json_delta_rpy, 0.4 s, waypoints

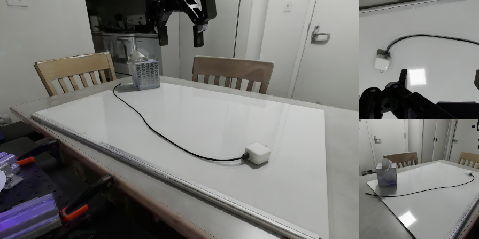R 372 -180 258, 6 -4 -100, 9 100 -3, 88. Camera 35 -431 302, 72 54 -44, 60 -80 -1

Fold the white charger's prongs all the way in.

{"arm": {"position": {"x": 74.6, "y": -108.0, "z": -115.0}, "rotation": {"roll": 1.5, "pitch": 2.4, "yaw": 10.7}}}
